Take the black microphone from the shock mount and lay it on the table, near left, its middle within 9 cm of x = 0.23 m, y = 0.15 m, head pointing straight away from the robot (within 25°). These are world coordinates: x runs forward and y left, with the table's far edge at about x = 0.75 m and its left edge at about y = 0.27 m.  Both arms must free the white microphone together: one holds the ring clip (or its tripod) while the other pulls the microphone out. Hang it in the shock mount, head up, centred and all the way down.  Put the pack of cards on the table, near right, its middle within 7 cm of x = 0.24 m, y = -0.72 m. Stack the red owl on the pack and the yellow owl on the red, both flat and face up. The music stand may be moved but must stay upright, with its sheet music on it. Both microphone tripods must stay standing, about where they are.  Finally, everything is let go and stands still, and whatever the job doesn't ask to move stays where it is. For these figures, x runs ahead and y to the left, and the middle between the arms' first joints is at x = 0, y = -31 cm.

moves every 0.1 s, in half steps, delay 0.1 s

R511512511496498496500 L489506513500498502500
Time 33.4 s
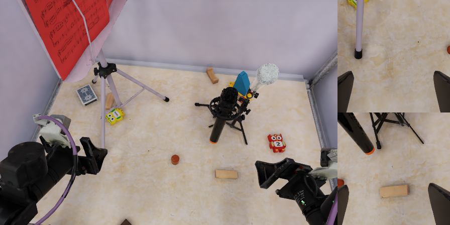C560 R570643292491539591593537493087 L446645303529551581595474482086

R520522520491496493500 L481512526502494502500
R536540537487494489500 L467522546503492506500
R541544548486490485500 L460522562507492505500
R539534550490486483500 L465514568511494505500
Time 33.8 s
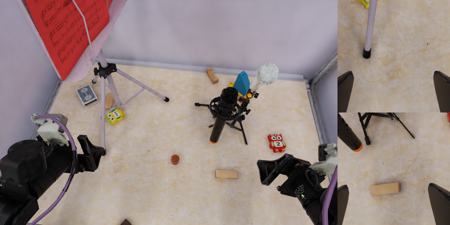C560 R575649294493548588593534489087 L441648305523553582596476489086

R540526556494482481500 L465508572515496507500
R542518560496480478500 L468506576517496506500
R543504564502482478500 L468496576521498506500
R547498570504482478500 L466502580519496506500
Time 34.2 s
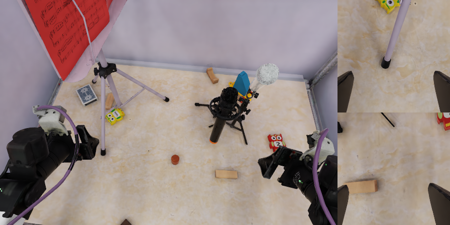C560 R582663299492562578595528488087 L434655314515555582598480496086

R550500573502482476500 L462504582519494508500
R550500571502482478500 L466500580519496508500
R552506573500484476500 L462502582521494508500
R554510571500484476500 L458500585521492508500
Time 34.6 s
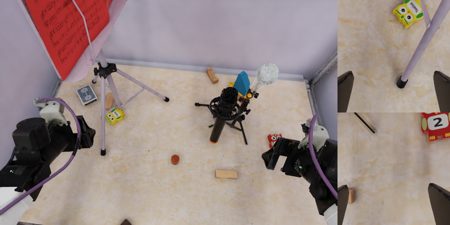C560 R588669307492569572598520492087 L428660324509555583599483500086

R552510571498484478500 L460500583521492508500
R558514572496486476500 L463502586519492510500
R562516572496486476500 L461500590521490512500
R559514566496488476500 L461494590521490512500
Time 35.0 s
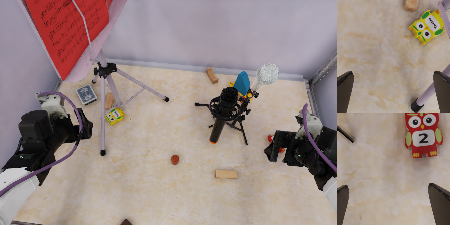C560 R595677315492575566599513497087 L422667333504555584599485505086

R552510555496490478500 L462488598524486514500
R545502548498490480500 L463478606528484513500
R536496539500492484500 L467468608529484513500
R527490527501494488500 L469472610530482515500
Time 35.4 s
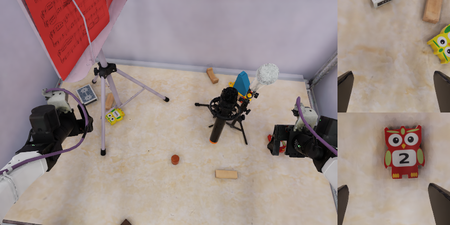C560 R601682321495579562600505502087 L418675343497555583599490510086

R518486518501498492500 L475478611528482515500
R514482515503498494500 L481476609528484515500
R512478515505500493500 L491478604526486513500
R509480513504500496500 L495472593525486511500
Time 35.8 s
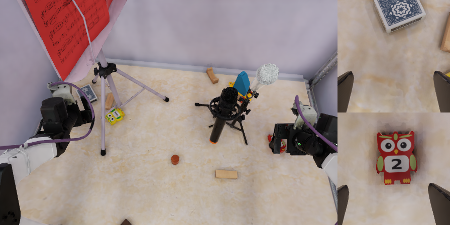C560 R603683322496579561600503503087 L414681354487552584598495518086

R509480513504500496500 L497468585525486509500
R507482511 L500466574523488510500
R505488508 L499466564521490508500
L500462554519492506500
